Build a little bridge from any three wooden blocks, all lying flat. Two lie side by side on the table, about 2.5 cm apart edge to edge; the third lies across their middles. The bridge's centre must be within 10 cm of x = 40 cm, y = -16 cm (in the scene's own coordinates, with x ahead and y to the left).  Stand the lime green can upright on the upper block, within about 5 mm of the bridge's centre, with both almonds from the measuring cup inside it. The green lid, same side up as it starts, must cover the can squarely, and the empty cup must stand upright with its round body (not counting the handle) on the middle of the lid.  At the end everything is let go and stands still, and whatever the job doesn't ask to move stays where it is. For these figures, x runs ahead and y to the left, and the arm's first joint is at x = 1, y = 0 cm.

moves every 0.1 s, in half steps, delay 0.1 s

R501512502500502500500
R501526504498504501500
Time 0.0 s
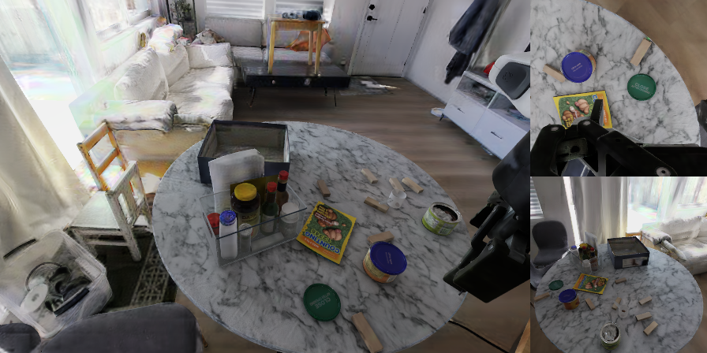C539 R561563292511598519434522428088e658484222

R501562510497512503460
R501594516496518507460
R500636523493526510463
R503662524489530512474
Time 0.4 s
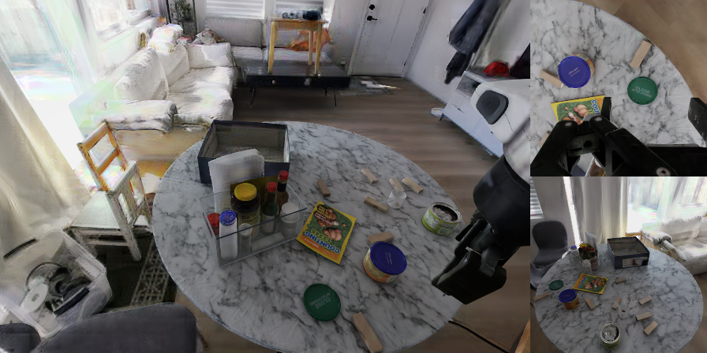C539 R561571293511598517431520431069e656483224

R503676526489534512484
R503682526487536512494
R501682525487538512500
R498682523487538512500
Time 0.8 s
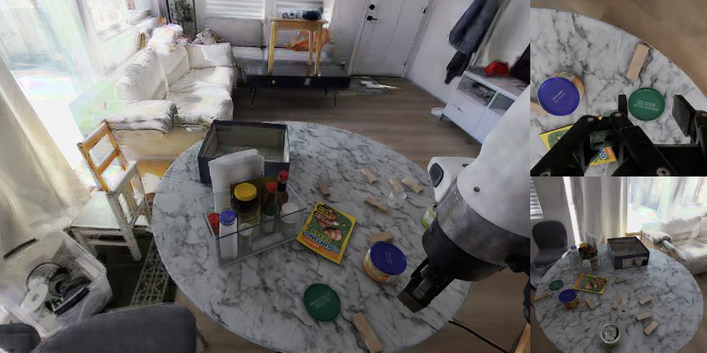C539 R562596297508599511420513441047e648481232

R496680522487538512500
R496682522487538512500
R495664520489534512500
R495650518490528509500
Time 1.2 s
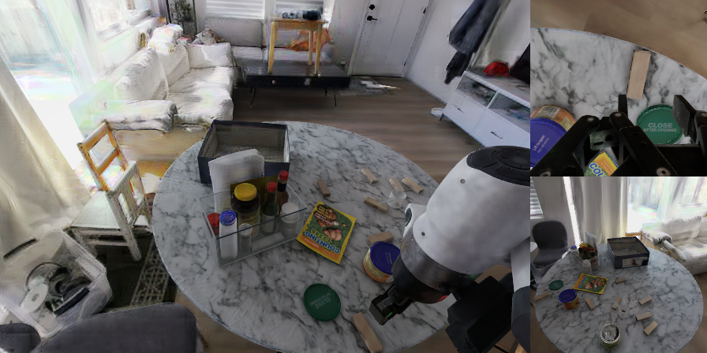C539 R563623301503600504410504456047e634480248

R494610514493520506500
R491578511497514503500
R489540512499508502500
R487514512
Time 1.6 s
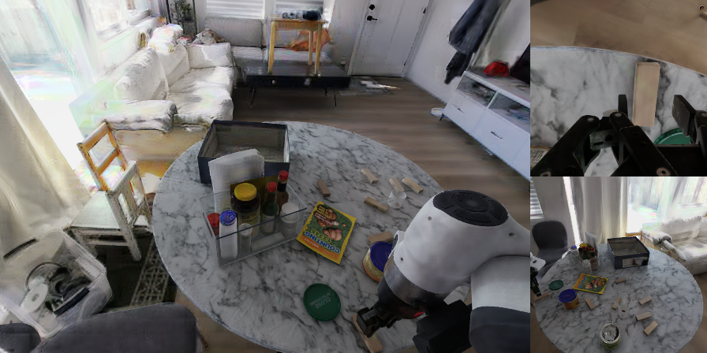C539 R564640301501600499406500465047e623484264

R491502513
R493496512
R497496511
R497498511
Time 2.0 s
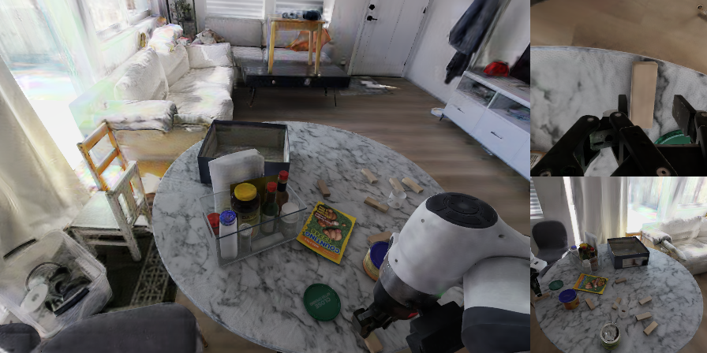C539 R563641302500600498406500465047e622485267

R498498509
R500500506
hold
hold
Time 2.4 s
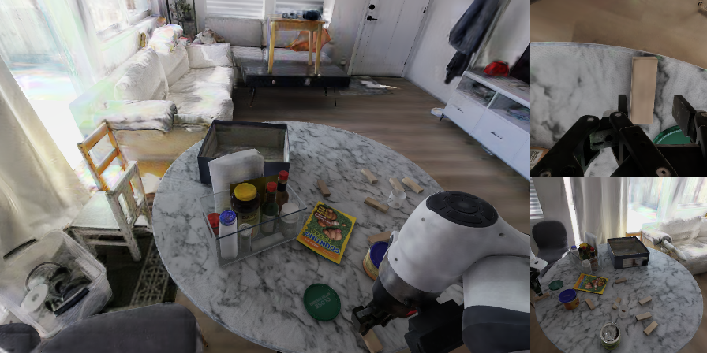C539 R562641303500600500406500466047e622485267

hold
hold
R500510500
R500518500
R502536499
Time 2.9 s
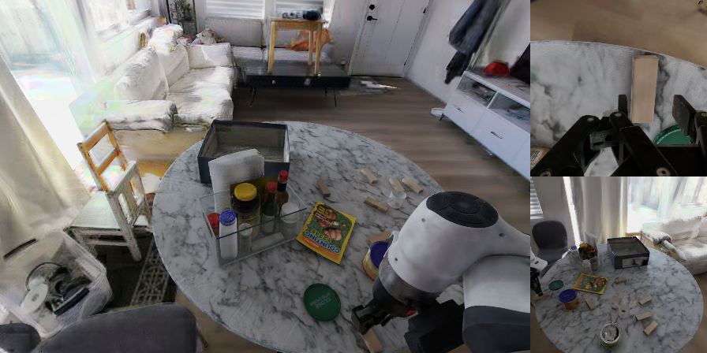C539 R563641303500600500406500466047e622486267

R501550498
R499550496
R494546493
R492530494
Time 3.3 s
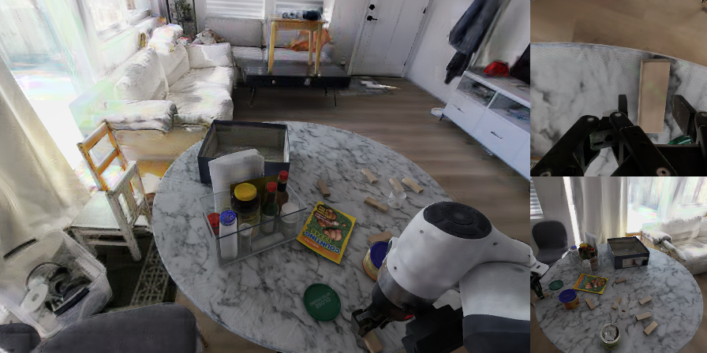C539 R564647304500600500406500466047e619488272

R491516496
R491506496
R493500498
R493498498
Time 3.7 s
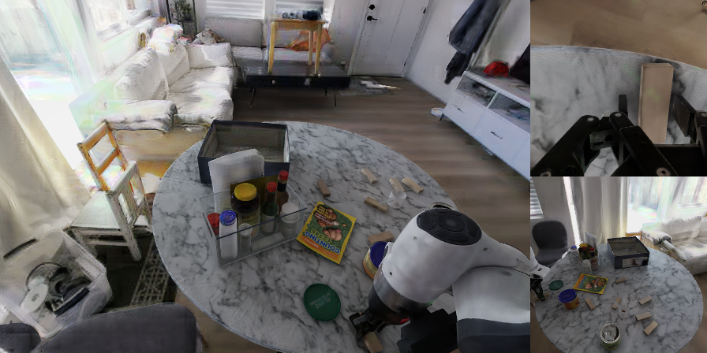C539 R563650303500600499406500467047e617490275

R495498497
R497500497502498499460
R499500496502498499460
R499500498500500500460
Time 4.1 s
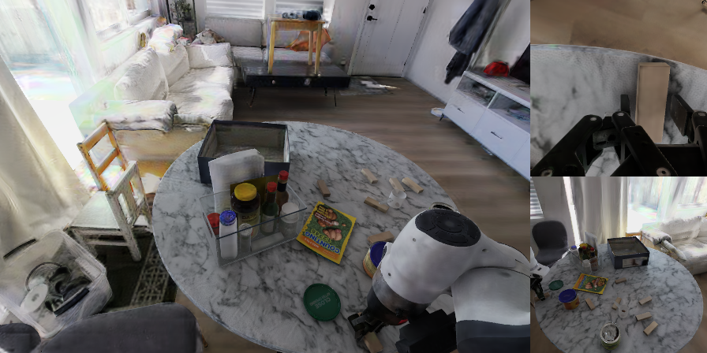C539 R563650303500600500406500466039e616490275

R500500500500500500466
R502500501500500500475
R502500499500500500476
R502500499500500500476
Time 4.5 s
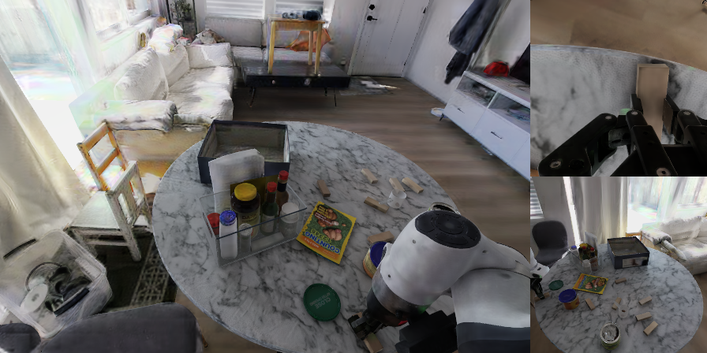C539 R563650303500600500406500466024e617490274

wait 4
R502488499
R502478499
R502448499
R502416501
R520390511499504498490
R538372522501506498490
R559384537501510498490
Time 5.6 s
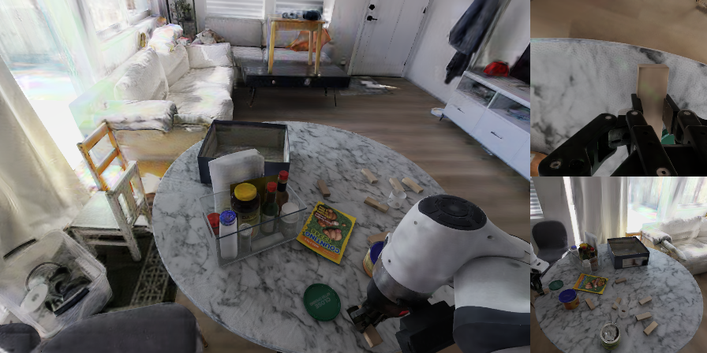C539 R561642305499600499405499469024e621486269

R573404543501514498490
R577426544499514498490
R579442548498516499490
R577452550498518499490
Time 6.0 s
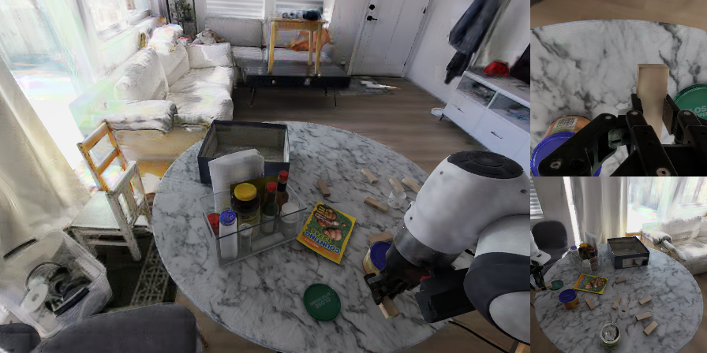C539 R569628313499600501403500477024e630481257

R576454553498520499490
R558464535496514499490
R558466535496514499490
R557466540496516501490
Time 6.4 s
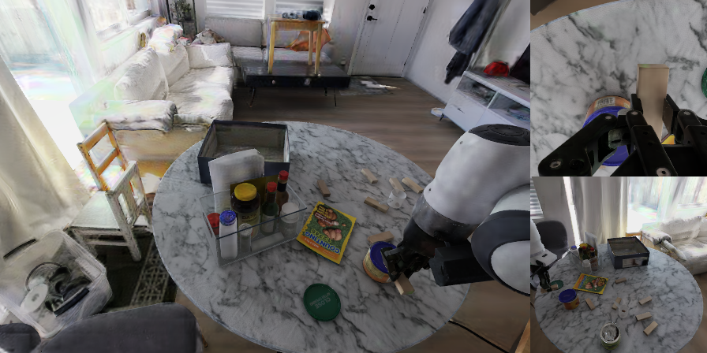C539 R578624322500600502401500487024e634480254

R563462550496518501490
R549468538496512501490
R550476542496514501490
R553486545496516501490
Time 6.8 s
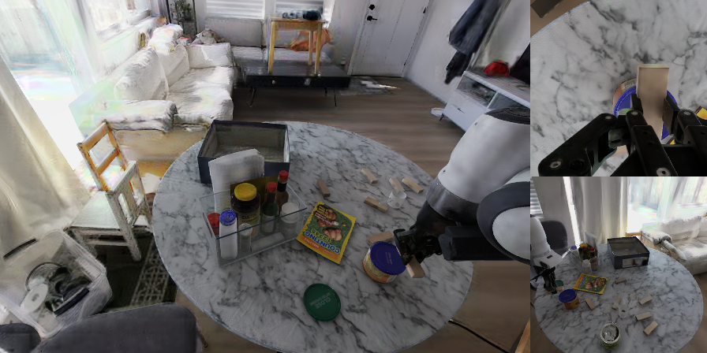C539 R587620330500600502400500497024e636480253

R560492555496520501490
R566504562494522500490
R565518564494522500490
R563530567494522500490
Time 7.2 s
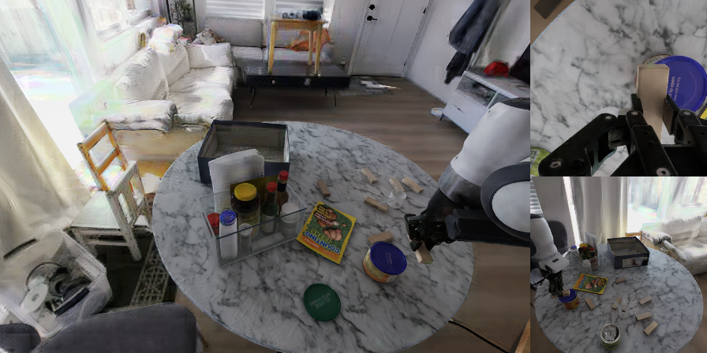C539 R596619338499600503400499509024e637480255

R544528552496516499490
R543530556496516499490
R545532560498518499490
R552536570498520499490
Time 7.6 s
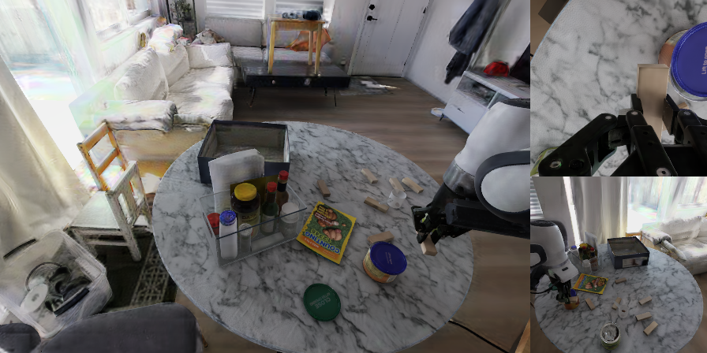C539 R604623345499600500402499519024e637481262

R542530559499516498490
R542540559499516498490
R540550557500518500490
R537550554500518500490
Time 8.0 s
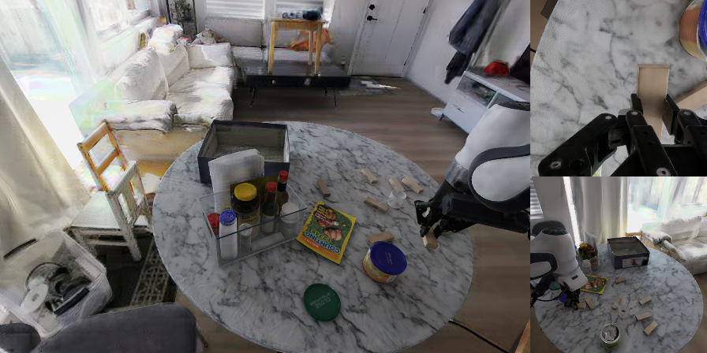C539 R612627353500600501404500528024e636483271

R530564545498514501490
R521570536498510501490
R512570528498508501490
R506552519
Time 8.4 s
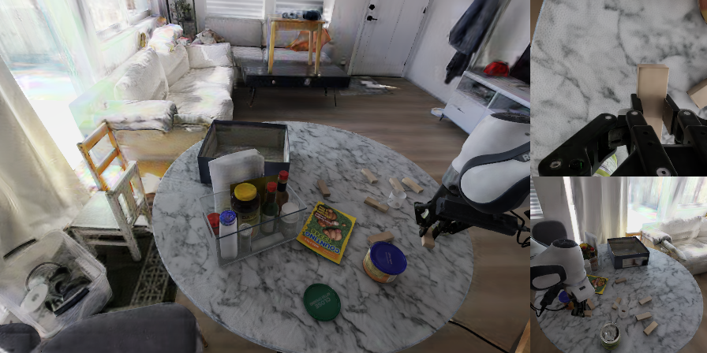C539 R617636358500600501406500535024e636487279

R500544515
R498536513
R497534511
R498532509
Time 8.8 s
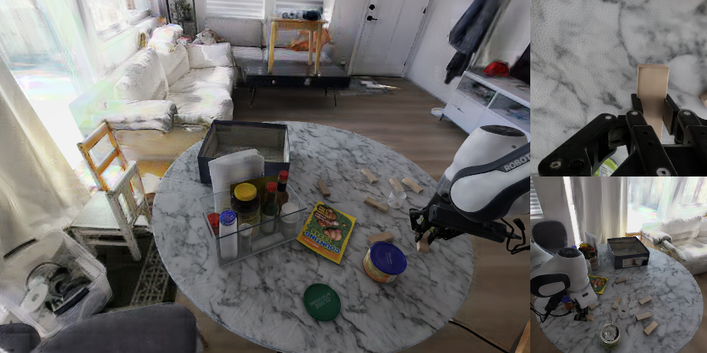C539 R617642359500600500407500536024e634490286

R498530509
R498526507
R498522509
R498522507
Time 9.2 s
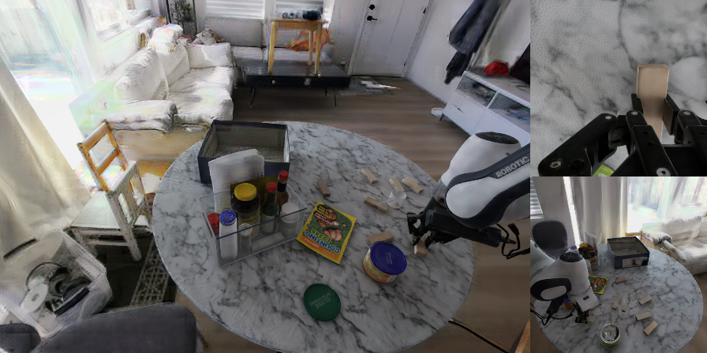C539 R617646360500600500407500536024e634492289

R498522507
R498516507
R498510507
R498506507
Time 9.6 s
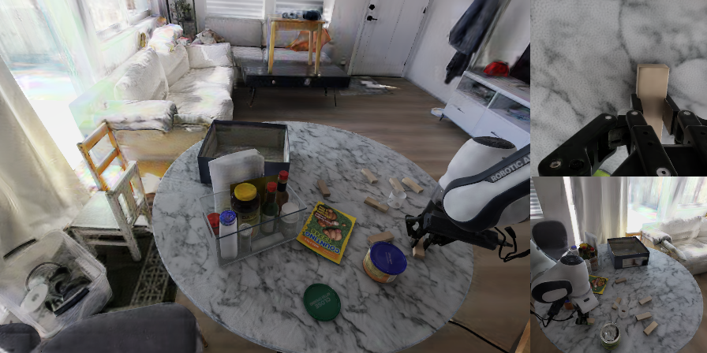C539 R617649360500600500407500537024e633493291

R498504507
R498502507
R497502505
R499502502
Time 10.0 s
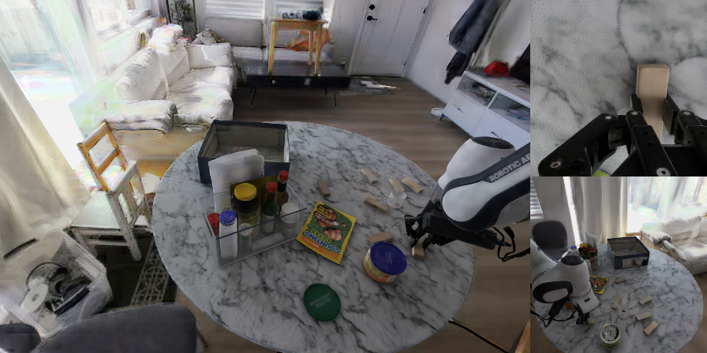C539 R617649360500600500407500537024e633494291

hold
hold
R496500499
R496500499
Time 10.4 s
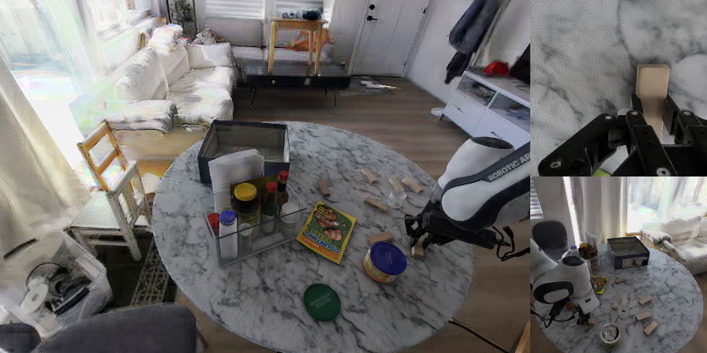C539 R618649361500600500407500537024e633494292

hold
hold
hold
hold
R499500498500500500522
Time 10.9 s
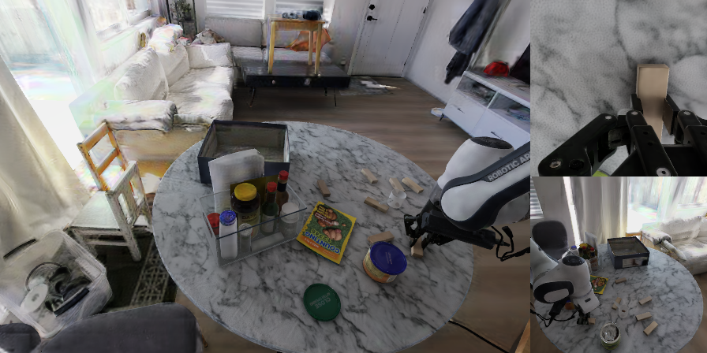C539 R617649361500600500407500537024e633494292

R499500498500500500522
R499500498500500500522
R499500498500500500513
hold
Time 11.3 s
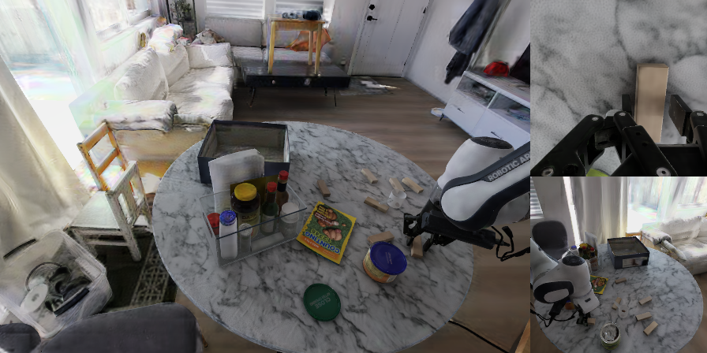C539 R617649361500600500407500537044e633494292

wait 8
R499492498
R499486498
R493468506500498500500
R487450512
R466428535500492500500
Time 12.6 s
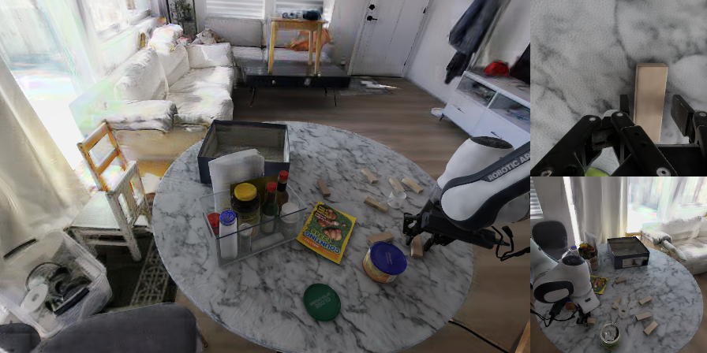C539 R617649361500600500407499537045e633494292

R447412553498486499500
R421408579498478499500
R404410599498474499500
R397422611499470496500
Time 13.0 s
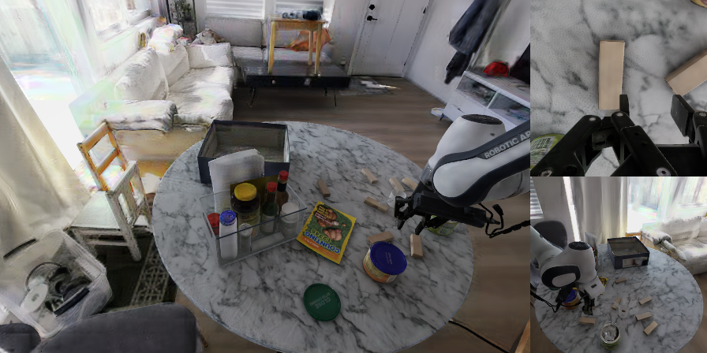C539 R608638369498600501405498532045e632492289

R397434620499468496500
R400464627498466494500
R399490634498464494500
R399524640498462492500
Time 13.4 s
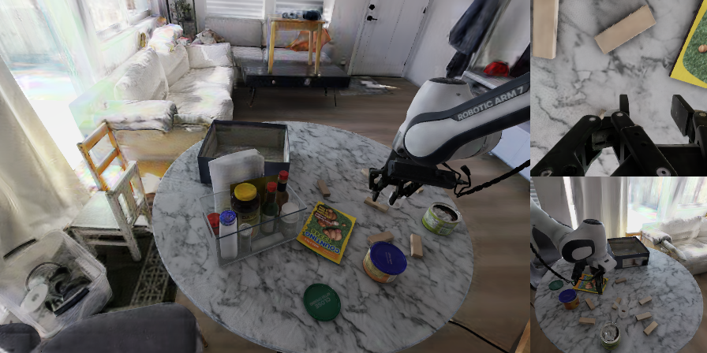C539 R590626384497600501402497519045e629496292

R398548642498462492500
R398564644498462492500
R399572646498462492500
R412570634498466492500
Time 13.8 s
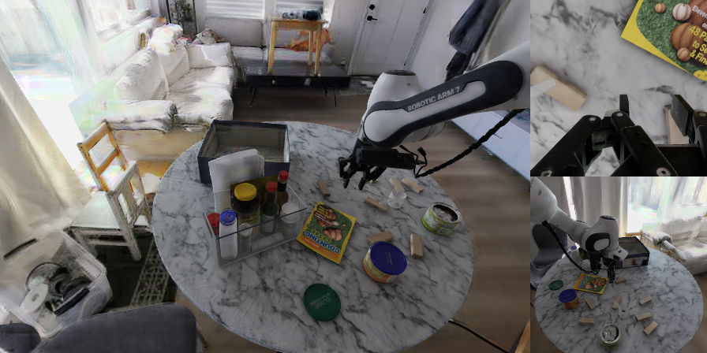C539 R573630401497600500400497503045e622510305

R425564622500470494500
R452552593502478493500
R473538572502484493500
R493520548502488493500
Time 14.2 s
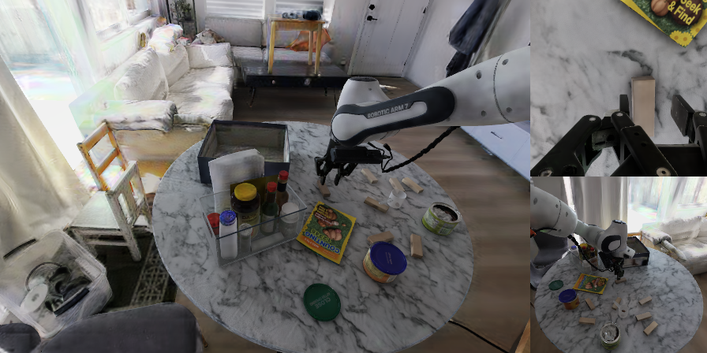C539 R561640415497600499400496491045e615530315

R504506534502492491500
R509498524502492491500
R511494518502492491500
R512496513502494491500
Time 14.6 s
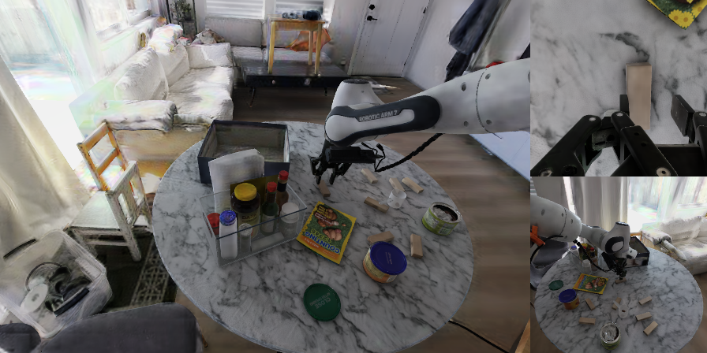C539 R559642418496600499401496490045e614537318

R515496510502494491500
R512498507500494494500
R507500504
R505502503
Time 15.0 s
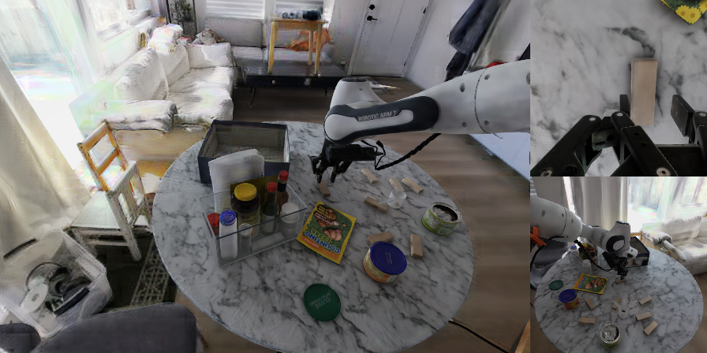C539 R560641420499600499401499487045e613539318

hold
hold
hold
hold
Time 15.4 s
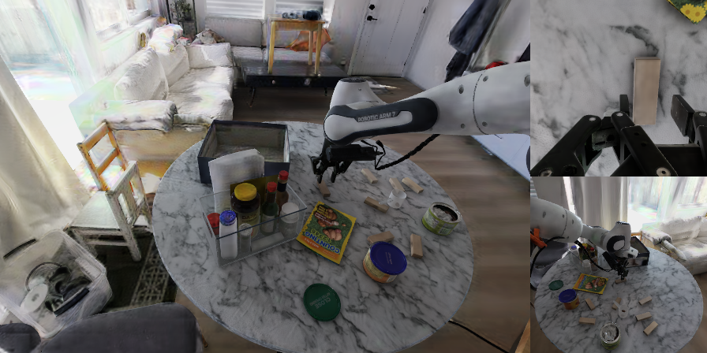C539 R560641420500600499401500486045e613540318

hold
R499506498
R500516500
R500534500
R498548501502498499500
R497550505
R494544508
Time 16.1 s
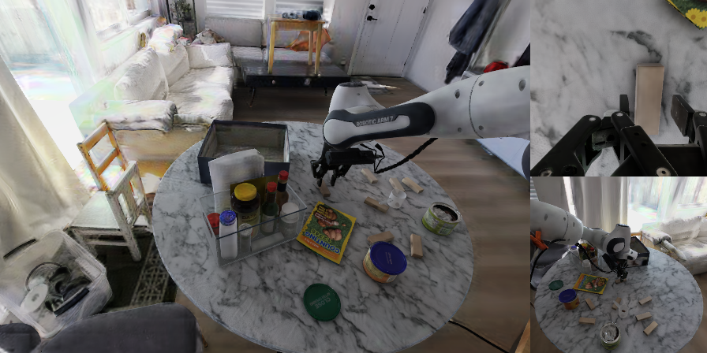C539 R561646419501600498401500486045e613541319

R495528512
R496514514
R496504514
R496500514
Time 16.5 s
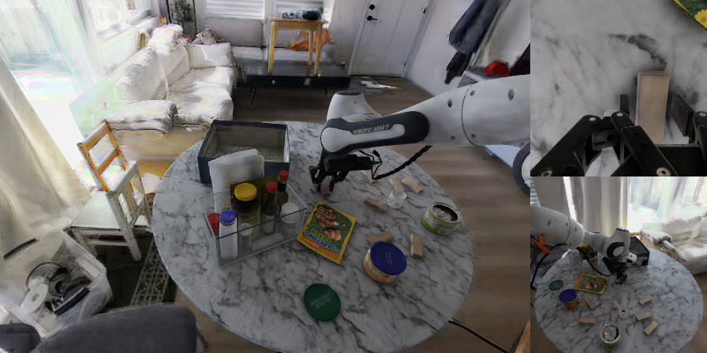C539 R561650418501600498401501485045e613544319

R497500511
R497502511
R498504509502500501460
R499504504502500501460
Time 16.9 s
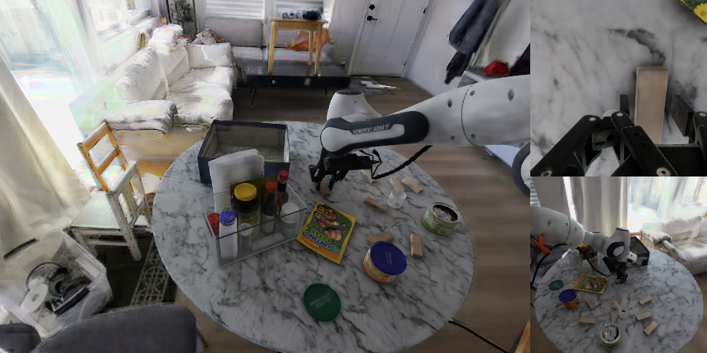C539 R560650419500600499401500485043e613545319

R499502502501500502460
R500502500500500500469
R499500498500500500475
R499500498500500500475
